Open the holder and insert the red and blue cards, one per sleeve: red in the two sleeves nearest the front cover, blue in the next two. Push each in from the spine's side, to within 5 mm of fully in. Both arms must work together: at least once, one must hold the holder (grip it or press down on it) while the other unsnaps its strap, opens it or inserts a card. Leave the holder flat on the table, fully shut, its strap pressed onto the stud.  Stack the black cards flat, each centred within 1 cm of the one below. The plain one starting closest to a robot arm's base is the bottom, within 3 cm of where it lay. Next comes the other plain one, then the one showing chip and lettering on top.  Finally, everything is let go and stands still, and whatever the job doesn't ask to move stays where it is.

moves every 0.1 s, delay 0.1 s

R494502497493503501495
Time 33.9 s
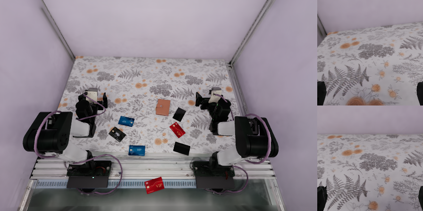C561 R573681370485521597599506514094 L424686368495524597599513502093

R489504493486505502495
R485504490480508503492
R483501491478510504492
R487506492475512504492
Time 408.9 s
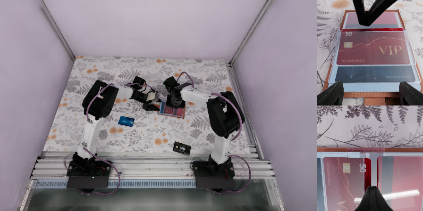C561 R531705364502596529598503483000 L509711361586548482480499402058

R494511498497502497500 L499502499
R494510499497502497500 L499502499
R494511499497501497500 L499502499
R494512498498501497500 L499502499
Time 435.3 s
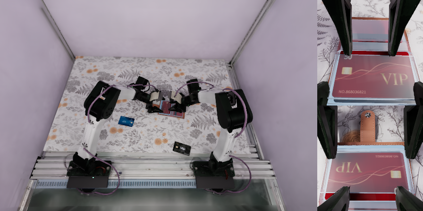C561 R525706363429569511516501599048 L514709361586548483482498402086

R500503495 L499504498
R500503496 L499504498
R501503496 L499504498
R501502496 L499504498
R501502497 L499504498
R501502497 L499504498
R501502497 L499504498
R501502497 L499504498
R501502497 L499504498
R501502498 L499504498
R501501498 L499504498
R501501498 L499504498
R501501498 L499504498
R500501498 L499504498
R501501499 L499504498
R501501499 L499504498
L499504498
L499504498
L499504498
L499504498
R501502499 L499504498
R501503499 L499504498
R504503499 L499504498
R506503498 L499504498
R508502498 L499504498
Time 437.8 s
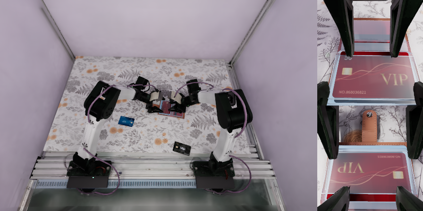C561 R525707363428569511516501599048 L514709361586548483482498402087

R510502497 L499504498
R511502497 L499504498
R514502497 L499504498
R513502499 L499504498
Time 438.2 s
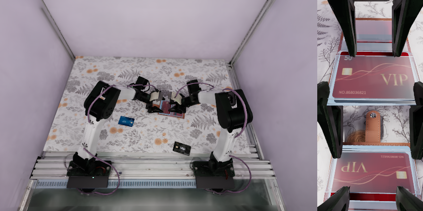C561 R525707362427568509514502599048 L514709361586548483482498402087

R512502500499502498500 L499504498
R511502501499503497500 L499504498
R511502501499503497500 L499504498
R511502501499503497500 L499504498
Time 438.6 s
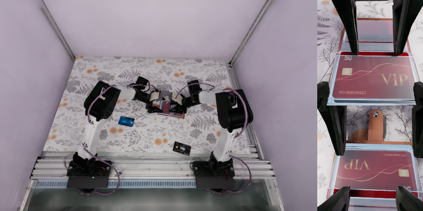C561 R525707361426567508513502599048 L514709361586548483482498402087

R510502501499503497500 L499504498
R509502502499503497500 L499504498
R507501502500503497500 L499504498
R503498504 L499504498
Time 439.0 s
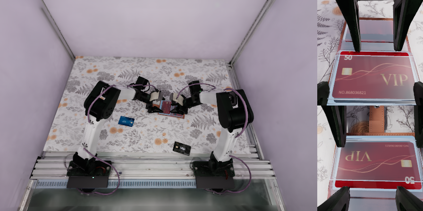C561 R528708360428570507515505599048 L514709361586548483482498402087

R497493509504501501500 L499504498
R497493509504501502500 L499504498
R498493508504501501500 L499504498
R498493507504500501500 L499503498
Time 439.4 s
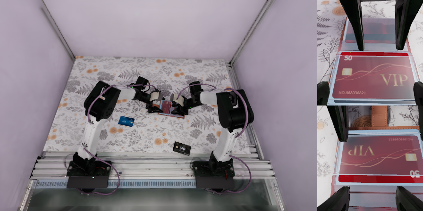C561 R528709359429570507515506599048 L514709361586548483482498402087

R498494507503500501500 L499503498
R498494506503500501500 L499503498
R498495506503500501500 L499503498
R498495506503500501500 L499504498
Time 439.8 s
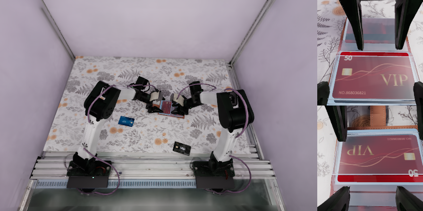C561 R528709359429570507516506599048 L514709361586548483482498402087

R498495506503499501500 L499504498
R498496505503499501500 L499504498
R497496504503499502500 L499503499
R497496504503499502500 L499504498
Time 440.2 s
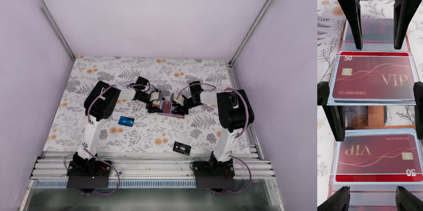C561 R529709360430571508517505598048 L514709361586548483482498402087

R498496503 L499503498
R498496502 L499503499
R498497500 L499503499
R498497500 L499503499
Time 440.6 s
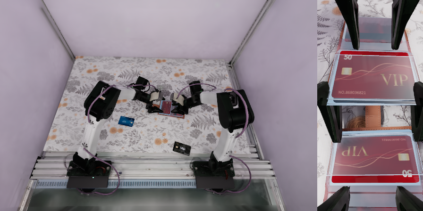C561 R528708361430570509517503599048 L514709361586548483482498402087

R498493500500499501540 L499503499
R499489500500499501540 L499503499
R499485500500499501530 L499503499
R500483498499499501506 L499503499
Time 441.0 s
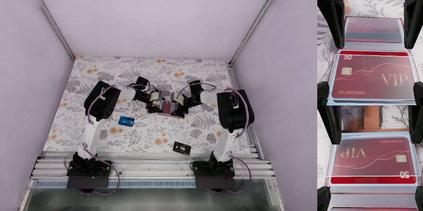C561 R528707361429570510517502599088 L514709361586548483482498402087

R500488496 L499503499
R500494495 L499503499
R500499494 L499503499
R499500494 L499503499
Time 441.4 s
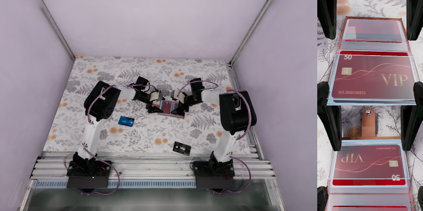C561 R528703362429570511517501599092 L514709361586548483482498402087

R499500495 L499503499
R499500496 L499503499
R499500496 L499503499
R499499497 L499503499
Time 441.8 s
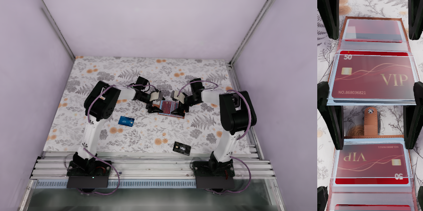C561 R528704361430570510517502599092 L514709361586548483482498402087

R499500498 L499503499
L499503499
L499503499
L499503499
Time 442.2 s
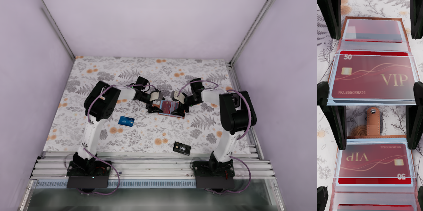C561 R528703361429570509516504599092 L514709361586548483482498402087

L499503499
L499503499
R497502501 L499503499
R495503501 L499503499
R493504502 L499503499
R491505502 L499503499
R490506503 L499503499
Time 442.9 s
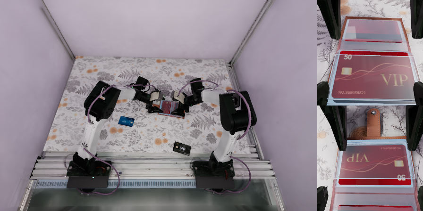C561 R528703361429570509516503599092 L514709361586548483482498402087

R489507503 L499503499
R490508502 L499503499
R492508501 L499503499
R494508501 L499503499
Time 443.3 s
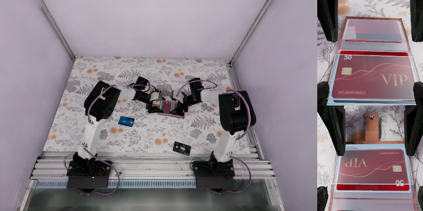C561 R527703361428569510516503599092 L514709361586548483482498402087

R495508501 L499503499
R495508500 L499503499
R495508500 L499503499
R496507500 L499503499
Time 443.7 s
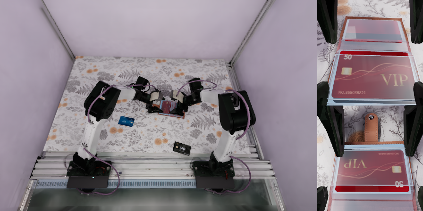C561 R526703362428569510516503599092 L514709361586548483482498402087

R498505500 L499503499
R500503501 L499503499
R501501501 L499503499
R502501501 L499503499
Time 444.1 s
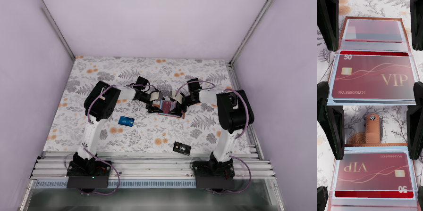C561 R525704362428569509516504599092 L514709361586548483482498402087

R502502500 L499503499
R501501500 L499503499
R501501499 L499503499
L499503499
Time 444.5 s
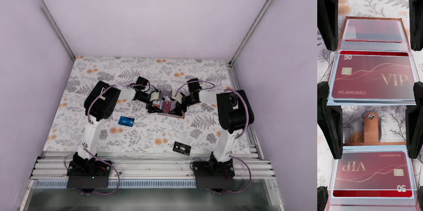C561 R525705362429569510516503599092 L514709361586548483482498402087

L499503499
R500501499 L499503499
R500502499 L499503499
R499503498 L499503499
R499504498 L499503498
R499505498 L499503499
R500507498 L499503499
R500508498 L499503499
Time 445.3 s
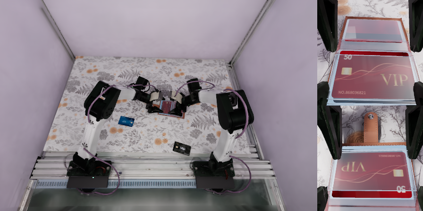C561 R525705362429570510516503599092 L514709361586548483482498402087

R500508498 L499503499
R501509497 L499503499
R501509496 L499503499
R501507496 L499503499
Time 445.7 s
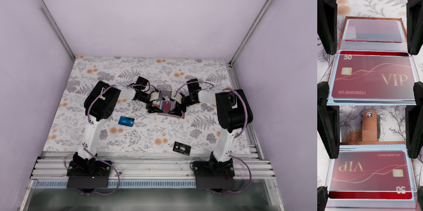C561 R525706363429569510516502599092 L514709361586548483482498402087

R501507495 L499503499
R501506495 L499503499
R501506494 L499503499
R501506494 L499503499
